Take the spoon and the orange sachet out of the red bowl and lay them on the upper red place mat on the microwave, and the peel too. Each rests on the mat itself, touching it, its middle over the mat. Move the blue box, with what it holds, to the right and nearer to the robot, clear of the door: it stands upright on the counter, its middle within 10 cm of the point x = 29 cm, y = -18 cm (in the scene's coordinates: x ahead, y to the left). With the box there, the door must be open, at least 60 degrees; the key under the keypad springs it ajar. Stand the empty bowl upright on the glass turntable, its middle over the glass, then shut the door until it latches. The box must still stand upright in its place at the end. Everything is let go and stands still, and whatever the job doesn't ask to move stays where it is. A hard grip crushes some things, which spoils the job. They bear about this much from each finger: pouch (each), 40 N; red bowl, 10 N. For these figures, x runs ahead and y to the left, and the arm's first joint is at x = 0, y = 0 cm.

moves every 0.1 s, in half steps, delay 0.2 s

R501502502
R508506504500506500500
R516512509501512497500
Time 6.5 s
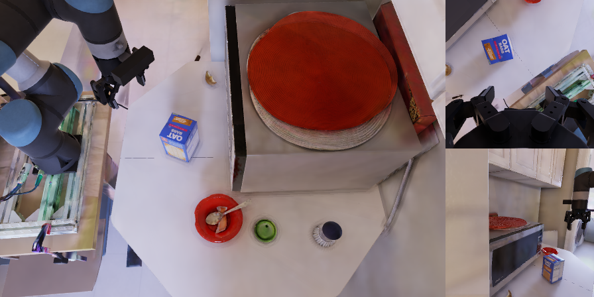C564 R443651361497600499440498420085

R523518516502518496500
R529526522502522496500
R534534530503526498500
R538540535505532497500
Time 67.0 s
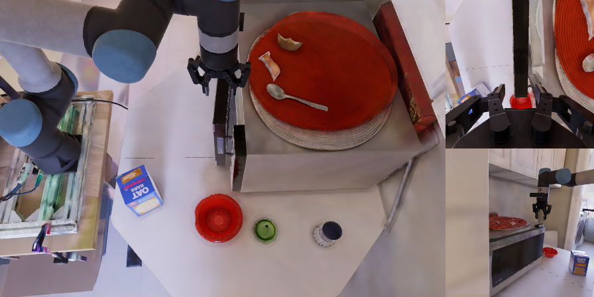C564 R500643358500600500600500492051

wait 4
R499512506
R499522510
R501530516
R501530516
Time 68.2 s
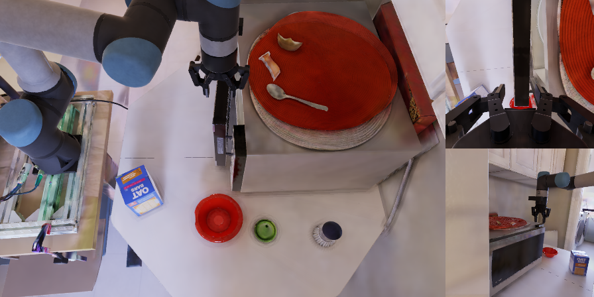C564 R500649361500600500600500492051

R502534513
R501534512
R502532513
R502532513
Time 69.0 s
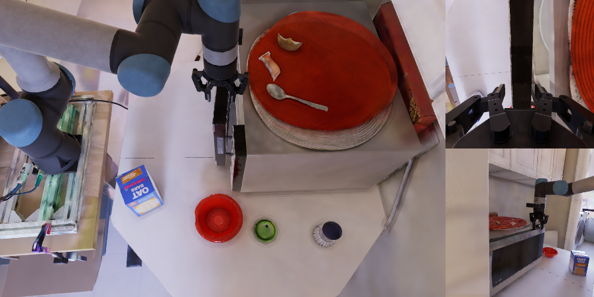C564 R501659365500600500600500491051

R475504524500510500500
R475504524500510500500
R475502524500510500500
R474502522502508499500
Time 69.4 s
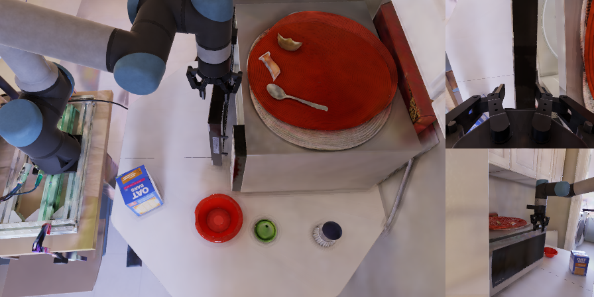C564 R496661369499600500599501487051

R483498514
R484498515501506497500
R482496519499508498500
R473496525499510498500
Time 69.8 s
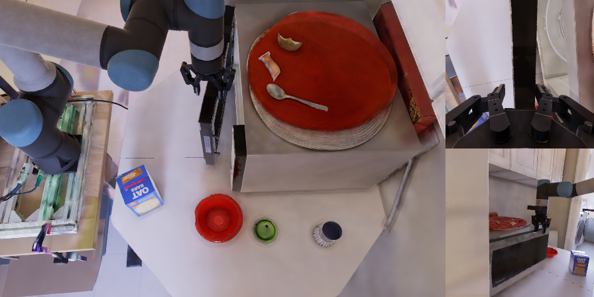C564 R493662372499600501598501482051

R475496524500510500500
R475496524500510500500
R475496524500510500500
R473496525499510498500
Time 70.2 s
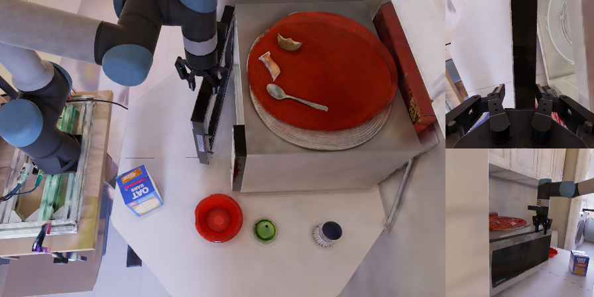C564 R489662376499600500597501476051

R476498521499508498500
R477498523499510498500
R478496524502510499500
R477496527502510499500
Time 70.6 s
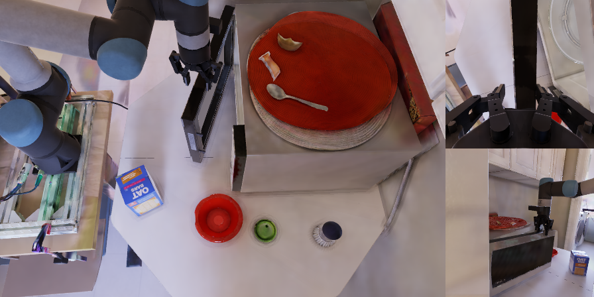C564 R485662380499600500596500470051

R477496527502510499500
R476498525499510498500
R476498525499512498500
R476498525500510500500
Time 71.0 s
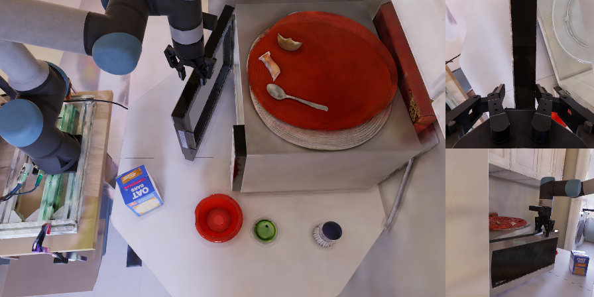C564 R481662384500600500593501464051

R478496524500510500500
R479496526500510500500
R479496526499510498500
R478498529502512499500
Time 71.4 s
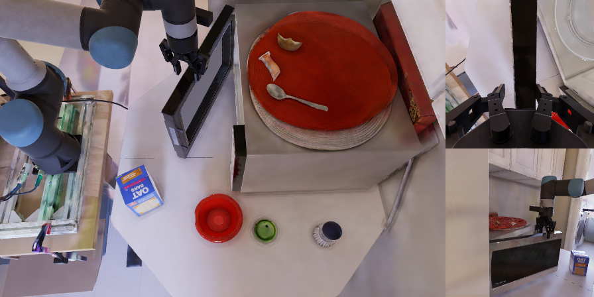C564 R477662388499600500591501458051

R477498527502512499500
R478498529500512500500
R478498529499510498500
R478498529499512498500
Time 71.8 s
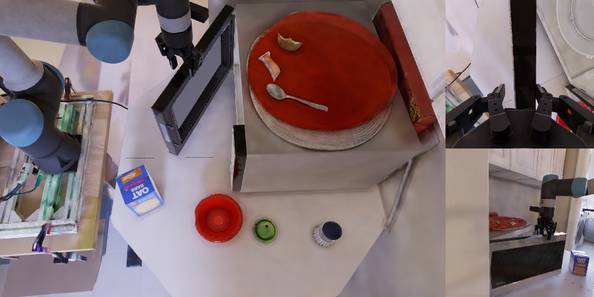C564 R474662393499600500588501452051

R483496521502510499500
R484496523500510500500
R483496525500510500500
R479498530499512498500
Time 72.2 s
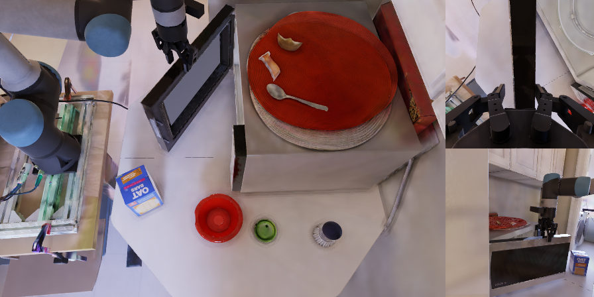C564 R470662398499600500584500446051

R481498529502512499500
R481498529502512499500
R481496529500514500500
R480496528499514498500
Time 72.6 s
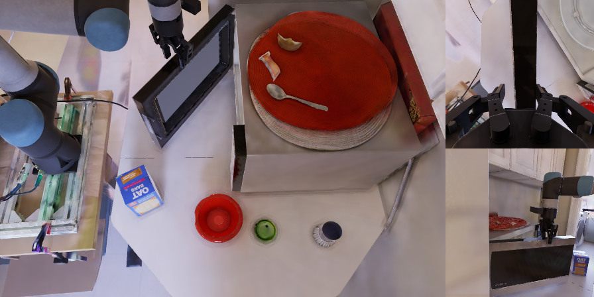C564 R467662402499600500580500440051

R481496529499512498500
R484496530502512499500
R484496530500514500500
R484496530500514500500
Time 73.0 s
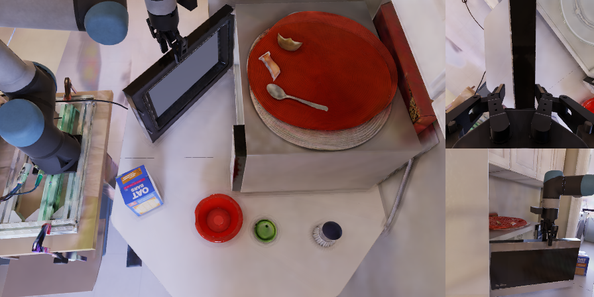C564 R464662408500600500575500434051

R484496530499514498500
R484498530502514499500
R489498524502510499500
R488498525502510499500
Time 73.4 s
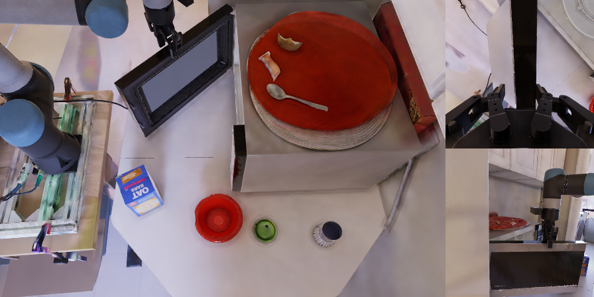C564 R461662413499600500569500427051

R488496525499512498500
R485496532499516498500
R487496530500514500500
R485498532502514499500
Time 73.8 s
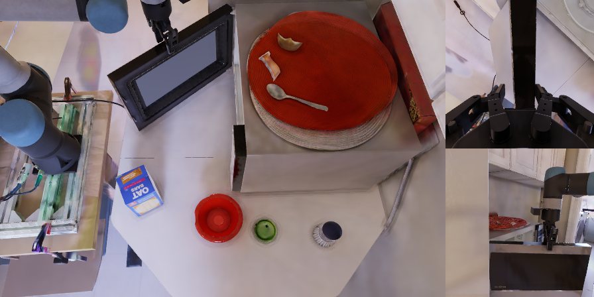C564 R459662417500600500563500422051

R488498529502514499500
R487498530500514500500
R487496530500514500500
R485496532500514500500
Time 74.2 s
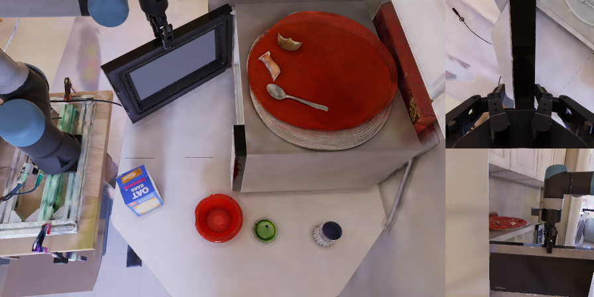C564 R456662422500600500557500418051

R489496524501512497500
R496468512502506499500
R502438499
R508412466509510499500
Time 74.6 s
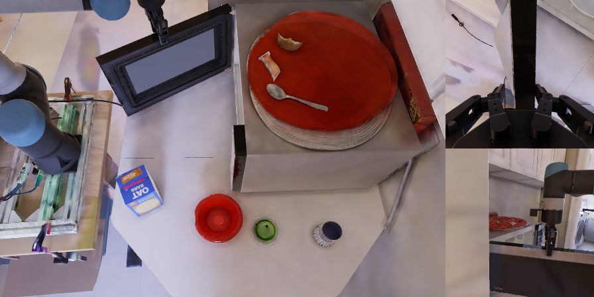C564 R454661427499600500549500413051

R515406435515520497500
R519408406523528495500
R522412399524530493500
R520430410523526495500
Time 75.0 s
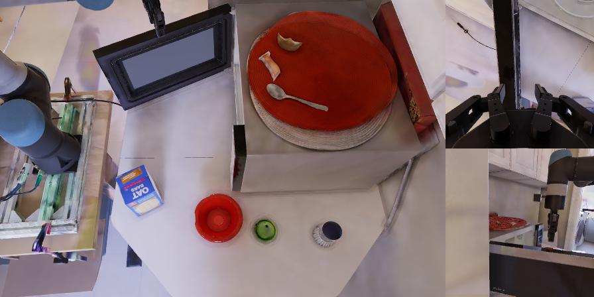C564 R455648419500600506542505409051

R515442425518522498500
R508466461511510498500
R503480483503504498500
R501494502
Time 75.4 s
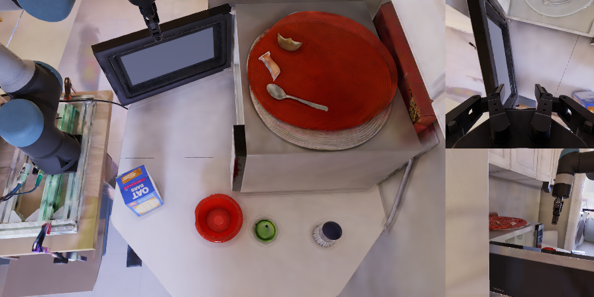C564 R458637405503598517529516406051

R500494500
R500496500
R500496500
hold
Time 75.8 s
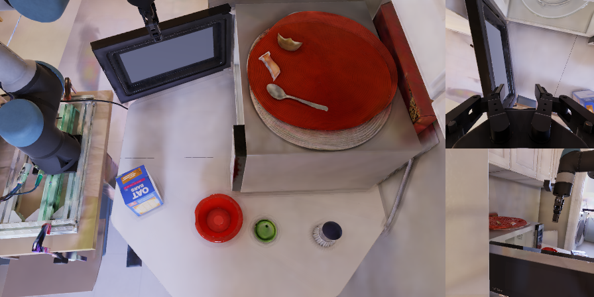C564 R459635403504598519527517405051

hold
hold
hold
hold
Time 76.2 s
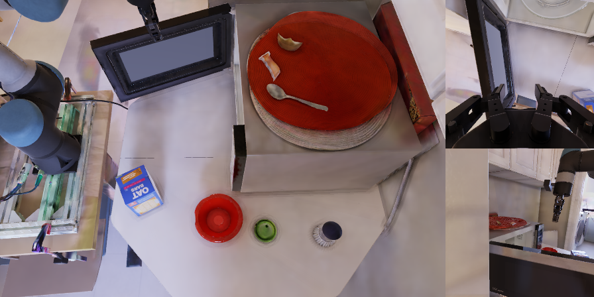C564 R459635403504598519527517405051

hold
R507504496503502501500
R530520480505508504500
R559546456510514508500
R589574424515522512500
R607598393522528512500
R616618361528534513500
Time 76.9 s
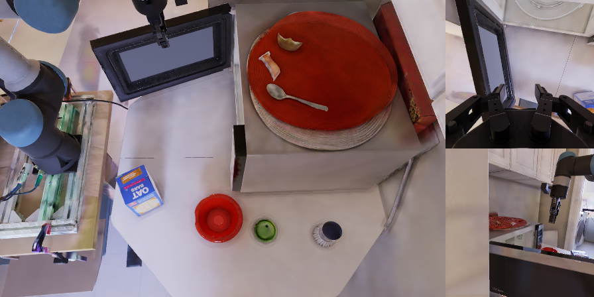C564 R465639398503597523521521405051

R613634330534538511500
R599646302537544509500
R578652281539548505500
R552654267539550501500
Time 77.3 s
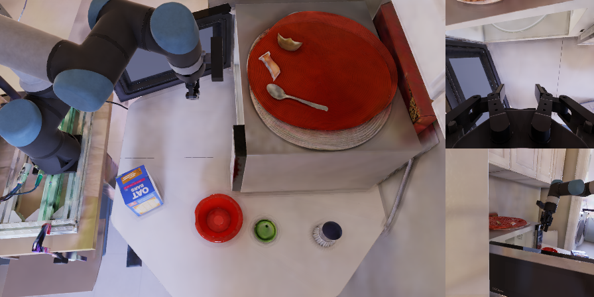C564 R486659372504592539499539408051

R526652260540552495500
R497646267537552490500
R472638281534552487500
R453624303530548487500
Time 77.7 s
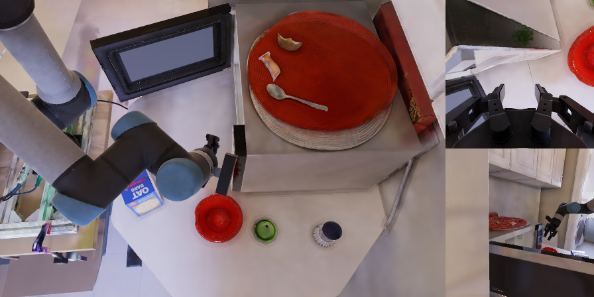C564 R496685329521580556473560425051

R445608333526544485500
R443588367520538487500
R451568405515528490500
R468544444511518495500
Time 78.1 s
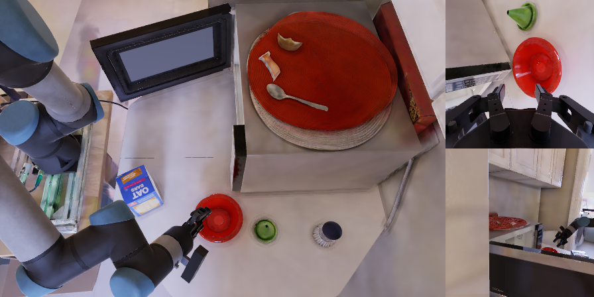C564 R489706294546567559460575447051

R484524479506508498500
R494510499
R496506505
R496506505
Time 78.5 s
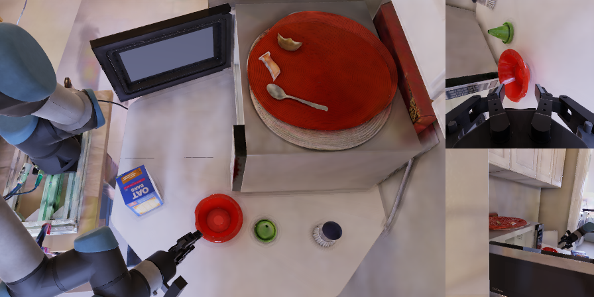C564 R484712283555562557458579455051

R497506507
R498504504
R499504503
hold
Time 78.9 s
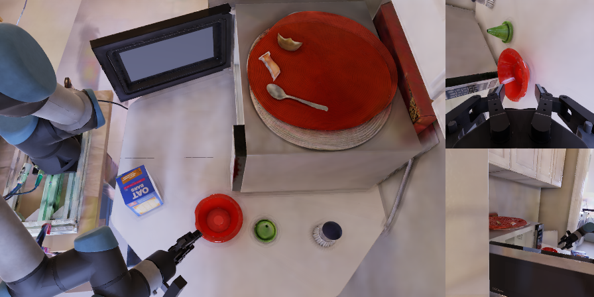C564 R483713283554561557458579455051

hold
hold
hold
R503510505500500500475
R509520511500500500475
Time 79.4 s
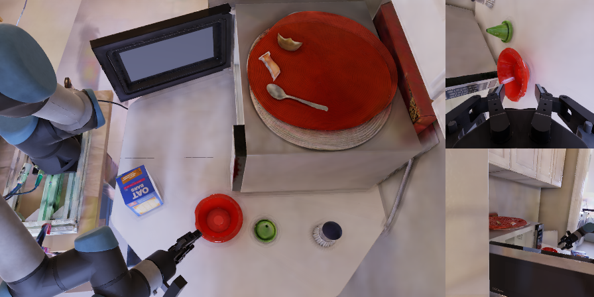C564 R483713283554561557457579456051

R512528514500500500476
R511524512500500500491
R511522512
R513520513
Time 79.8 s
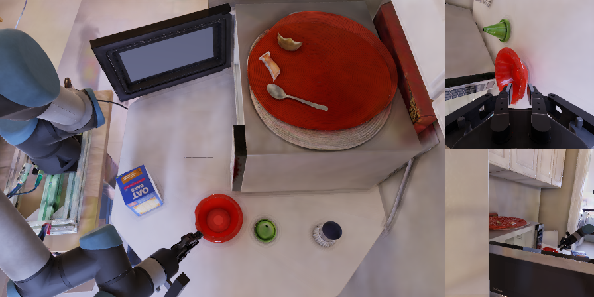C564 R485717285554562557457579456026

R513520513
R511518512
R511516512
R511514512
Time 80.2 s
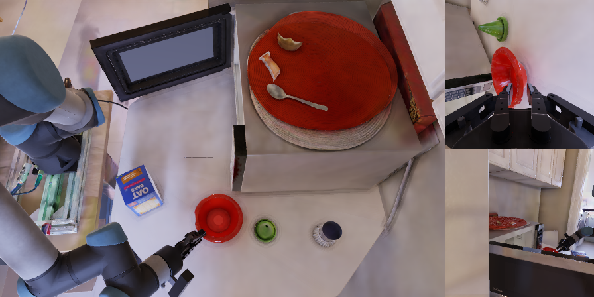C564 R487720287554562557457579455025

R511514509
R507512507
R507512507
R503506505
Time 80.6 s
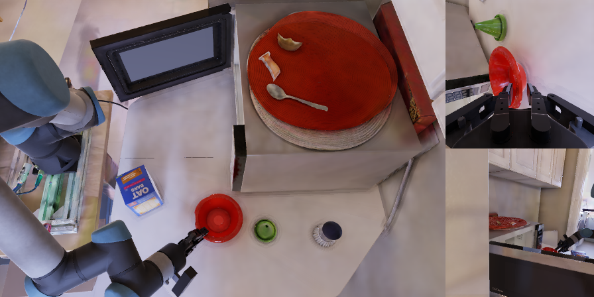C564 R488723289554562557457579455025

R506506506
R506504506
R507506507
R506506506
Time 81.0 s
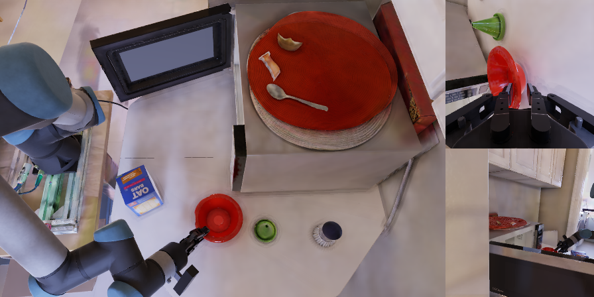C564 R489724290554562557457579456025

R506506506
R505504504
R505504504
R505504504
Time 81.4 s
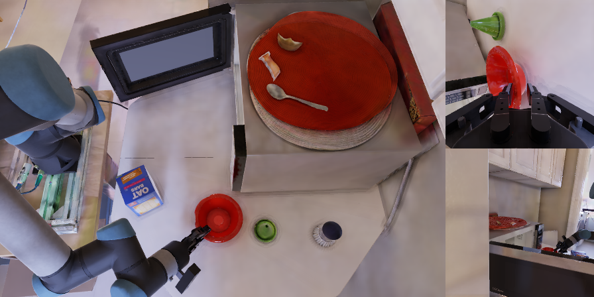C564 R490725291554562557457579456025

R505504504
R503502505
R503502505
R503502505
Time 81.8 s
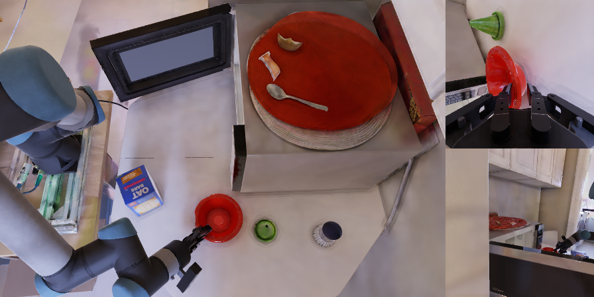C564 R491726291554562557457579456025

R505504504
R505504504
R505504504
R505502504
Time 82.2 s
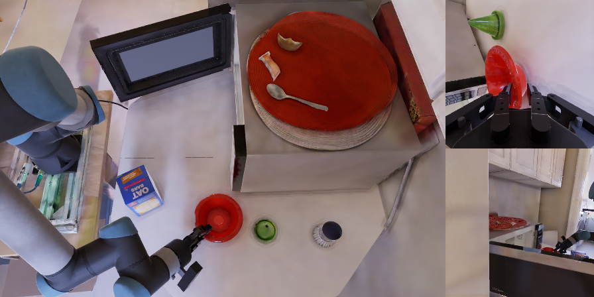C564 R491727292554562557457579456025

R505504504
R502502503
hold
hold
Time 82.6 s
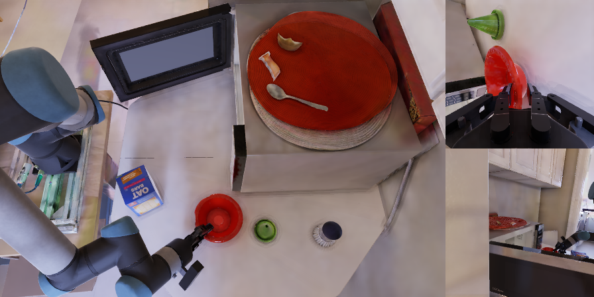C564 R492727293554562557457579456025

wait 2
R502498499500500500491
R502500499500500500491
R502500499500500500492
hold
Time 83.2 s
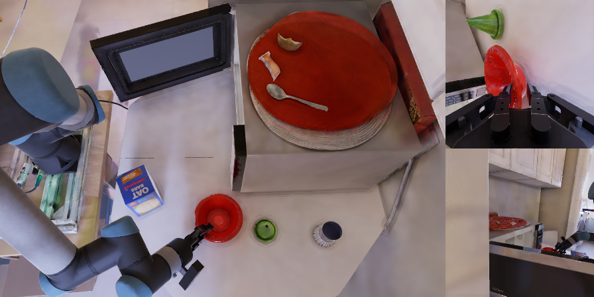C564 R492727293554562557457579456021

hold
hold
hold
hold
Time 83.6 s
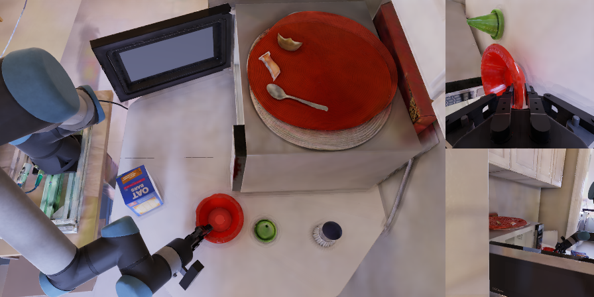C564 R492727293554562557457579456017

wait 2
R501498502504500495500
R501496502511500491500
R501494502514500486500
R503494501514500486500
R485474503509500492500
R469454504
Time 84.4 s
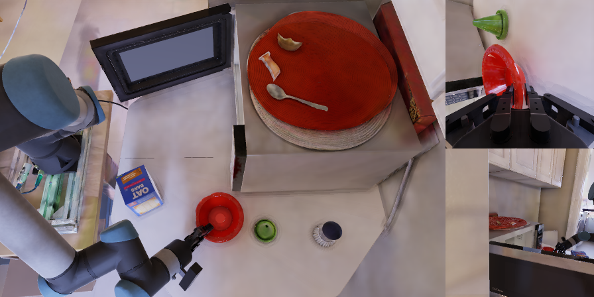C564 R492727293558554561462584461017

R446424512
R438408522
R445404551497502499500
R461410576497504499500
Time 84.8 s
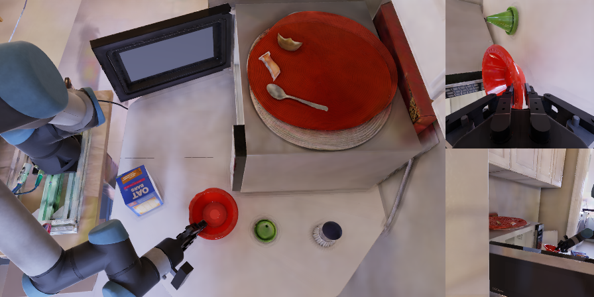C564 R486718295559551563464586464017

R475418596499506498500
R479420598
R481422601500506500500
R482422603
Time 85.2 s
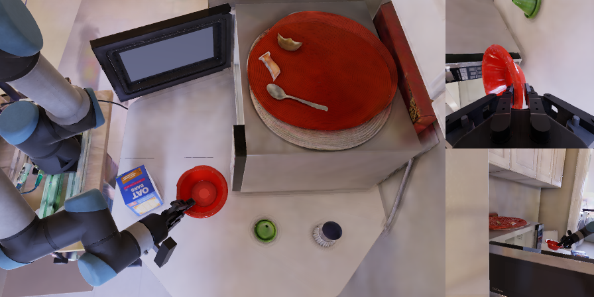C564 R479702308561551561464586464017

R481424606500508500500
R484426606499506498500
R491450580500506500500
R499472553
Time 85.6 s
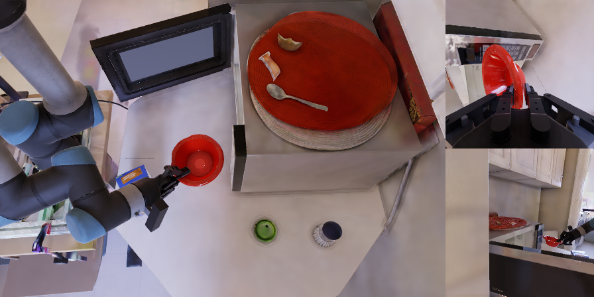C564 R476688327563551559462586465017

R500490533500504500500
R500490533
R500490533
R503492534500502500500
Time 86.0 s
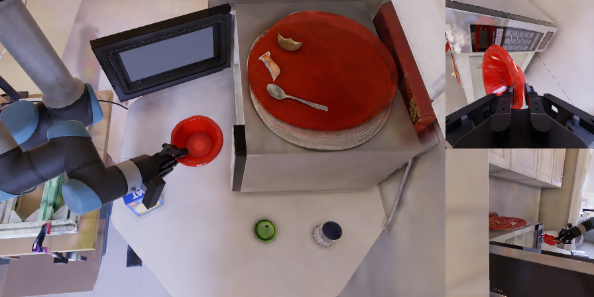C564 R476682337564551557461586466017

R502492535
R502492532500504500500
R504496531
R507500532500504500500
